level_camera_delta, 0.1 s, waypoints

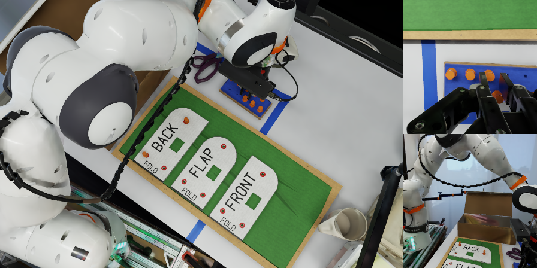R 80 974 401, -14 97 -20, -81 1 59, 21. Camera 1051, -5 96 28, 100 5 0

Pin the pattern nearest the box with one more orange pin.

R503505501499499502499
